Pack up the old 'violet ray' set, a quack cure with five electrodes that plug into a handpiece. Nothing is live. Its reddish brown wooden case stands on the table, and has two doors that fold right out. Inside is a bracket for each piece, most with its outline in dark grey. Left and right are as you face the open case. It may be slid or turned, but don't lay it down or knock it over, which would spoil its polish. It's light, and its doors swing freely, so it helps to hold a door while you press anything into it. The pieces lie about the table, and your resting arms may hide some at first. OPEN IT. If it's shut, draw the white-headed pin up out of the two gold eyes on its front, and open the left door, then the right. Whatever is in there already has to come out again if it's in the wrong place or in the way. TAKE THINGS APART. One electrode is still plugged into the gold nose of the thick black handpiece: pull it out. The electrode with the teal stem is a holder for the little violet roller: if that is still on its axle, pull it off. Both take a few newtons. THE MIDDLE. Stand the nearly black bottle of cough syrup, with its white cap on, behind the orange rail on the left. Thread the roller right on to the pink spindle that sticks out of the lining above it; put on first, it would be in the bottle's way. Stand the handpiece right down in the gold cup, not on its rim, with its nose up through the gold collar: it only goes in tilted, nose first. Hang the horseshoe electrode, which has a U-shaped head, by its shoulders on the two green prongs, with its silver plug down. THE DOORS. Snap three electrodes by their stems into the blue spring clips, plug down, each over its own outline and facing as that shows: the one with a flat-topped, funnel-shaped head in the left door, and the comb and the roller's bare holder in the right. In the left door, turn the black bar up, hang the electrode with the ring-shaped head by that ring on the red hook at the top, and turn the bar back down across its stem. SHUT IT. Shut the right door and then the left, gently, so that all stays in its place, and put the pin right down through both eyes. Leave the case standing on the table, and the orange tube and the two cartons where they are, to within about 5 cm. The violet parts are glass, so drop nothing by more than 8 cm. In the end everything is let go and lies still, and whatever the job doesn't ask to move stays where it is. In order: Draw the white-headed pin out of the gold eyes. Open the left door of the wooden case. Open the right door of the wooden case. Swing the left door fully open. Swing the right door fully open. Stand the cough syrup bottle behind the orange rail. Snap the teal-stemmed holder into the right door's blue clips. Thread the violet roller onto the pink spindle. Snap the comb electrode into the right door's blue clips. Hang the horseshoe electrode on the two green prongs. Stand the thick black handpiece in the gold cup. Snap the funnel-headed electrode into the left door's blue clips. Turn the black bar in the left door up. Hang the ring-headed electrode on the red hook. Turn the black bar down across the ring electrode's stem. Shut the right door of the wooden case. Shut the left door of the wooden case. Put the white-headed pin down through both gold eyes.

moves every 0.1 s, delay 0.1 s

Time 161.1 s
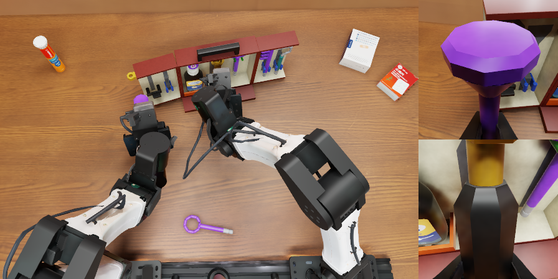C571 R503716360499555584599492507032 L457700335481537591598500521010

R508506502508502498490
R508508502510502498490
R509512501511502497490
R510514501510501497490
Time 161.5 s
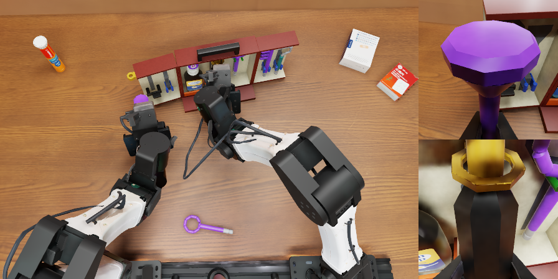C571 R502714364497541591600496505032 L457700335481537591598500521010

R508514500510501497490
R507514500510500497490
R503508504512500498490
R500503507513500499490
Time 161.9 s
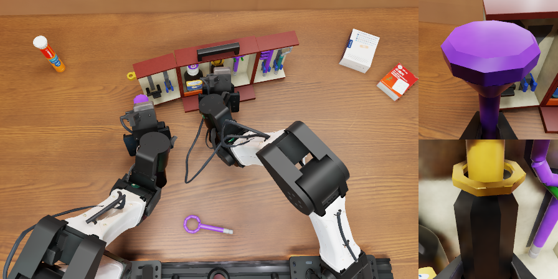C571 R500714368495524597600499506032 L457700335481537591598500521010

R501505506512500499490
R501507506510501498490
R502506505507501498490
R502503503504501498490
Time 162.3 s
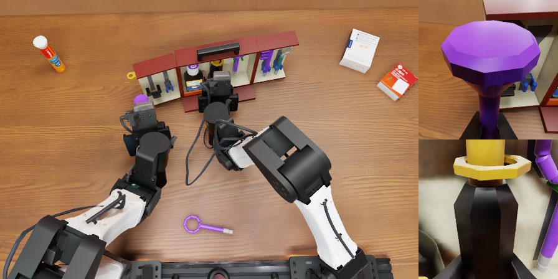C571 R500716370494512599600499506032 L457700335481537591598500521010

hold
R501497500
R500497500
R500497500
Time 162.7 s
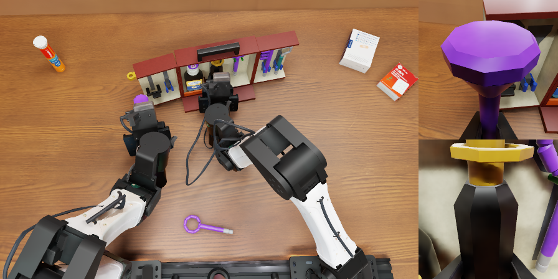C571 R500716371495511599600498505032 L457700335481537591598500521010

hold
hold
hold
hold
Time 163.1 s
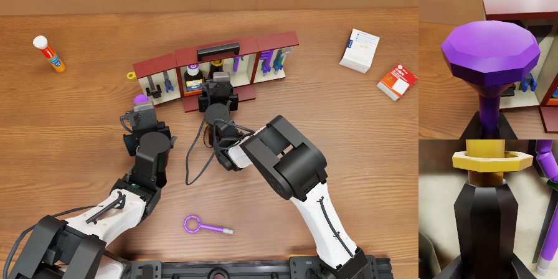C571 R500716371495510599600498505032 L457700335481537591598500521010

R501507497499499499490
R502514495497499498490
R503520493496498497490
R503523492496497496490
R503521492496497496490
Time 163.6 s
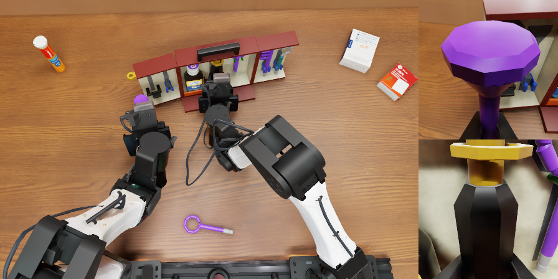C571 R501717370495509599600498505032 L457700335481537591598500521010

R501516496497498497490
R498512500498498498490
R498512500499498499490
R498512501500498499490
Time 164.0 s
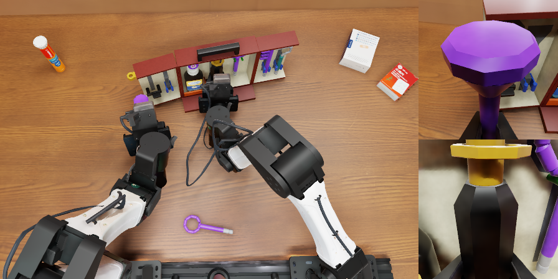C571 R500717371495507600600498505032 L457700335481537591598500521010

R498510500501498499490
R497509501
R497507500
R498507500499498498490
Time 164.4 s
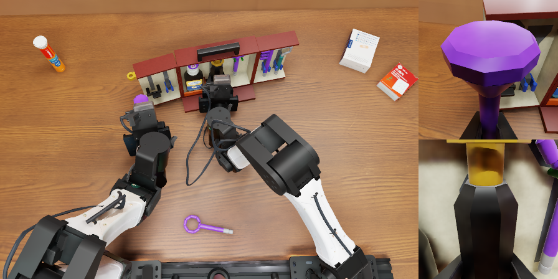C571 R500718371495505600600499505032 L457700335481537591598500521010

R500507500499499498490
R502507500499501498490
R502507500
R501507500
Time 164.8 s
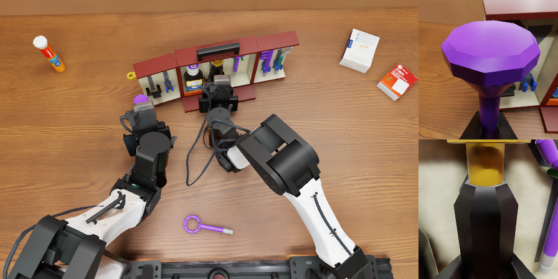C571 R500718371495504600600499505032 L457700335481537591598500521010

R501507500
R501507500
R501507500
R501507500
R501507500
R501507500
R501507500499500499514
R501507500498500499510
R501507500498500498508
R502505499
R502504499
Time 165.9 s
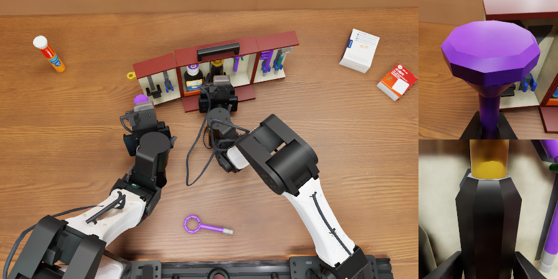C571 R501719372495505600600498505041 L457700335481537591598500521010

R501503499
R501503499
R500502499
R500502499
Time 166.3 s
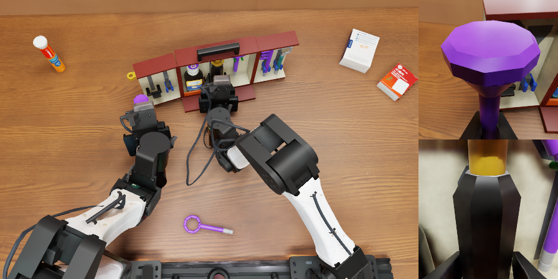C571 R501719372495505600600497505041 L457700335481537591598500521010

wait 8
R500499482500499501500
R500497466499499502500
R502489459
R503478461499501503500
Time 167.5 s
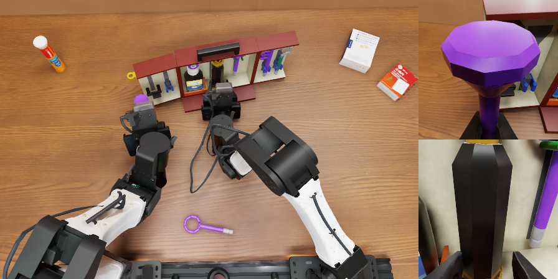C571 R503725363494511599600493506041 L457700335481536591598500521010

R505448473498500505500
R508428481495498506500
R505406490496497510500
R499394496497496513500
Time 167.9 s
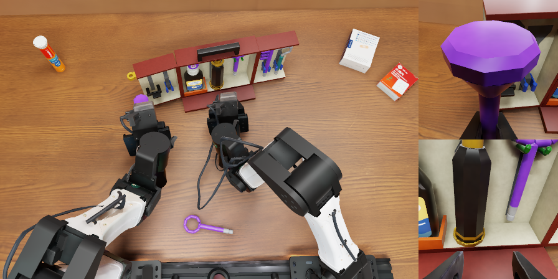C571 R507712354495524597599488508041 L457700335481536591598500521010

R497399501493495512500 L522502516505497498491
R497403507490495512500 L545503533511494496491
R493401513489494512500 L550517539509491498491
R490400515489493512500 L538528534506487500491
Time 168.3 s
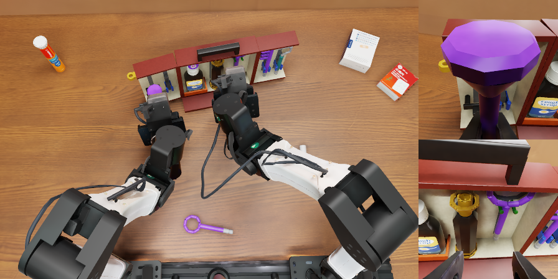C571 R510690354493546589598488514041 L471699345482527595598494520010

R485413520487493510500 L508528526501487503491
R482426525485492509500 L488524521498490504491
R477458533492495509500 L479518512497492505491
R475493538498497509500 L478518508497494505491
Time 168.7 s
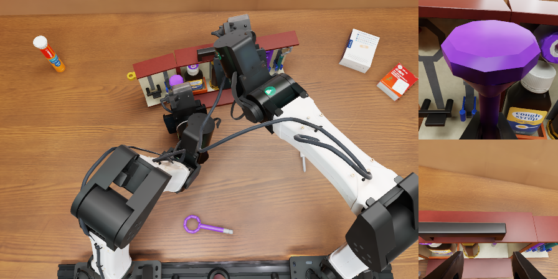C571 R507668362488561579598494520041 L475705353474525593596494528010

R479512527499498506500 L485516502496496505491
R484509520500499504500 L489514500496497504491
R489490513503500505500 L492512499497498503491
R492481508505501506500 L492512499497498503491
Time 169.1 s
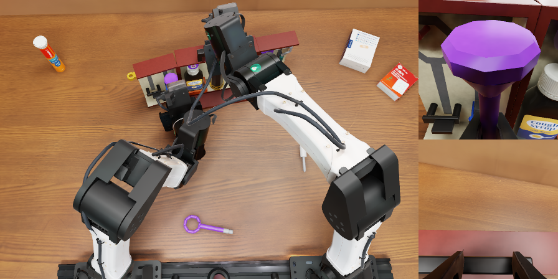C571 R503677368486565575597496522041 L473706354472525593595495530010

R495481506504501505500 L492512499497498504491
R495482505504501505500 L492512499497498504491
R495483505504501505500 L493509499497498503491
R496484504504501504500 L495505499498498502491
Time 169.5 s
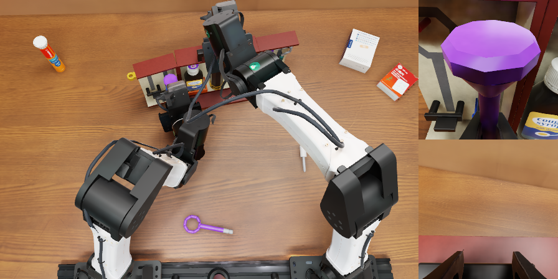C571 R502676368486564576598497522041 L472708354471526592595498531010

R496486503503500504500 L497503499
R497490502502500503500 L498502499
R498493501 L499502499
R499496500
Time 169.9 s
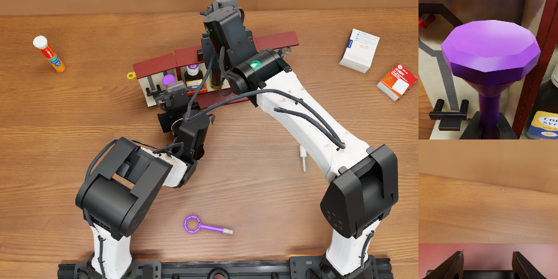C571 R501673369484562577598499521041 L471709354469526592595499532010

R500497500
R500498500
hold
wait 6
R503508497500500499460
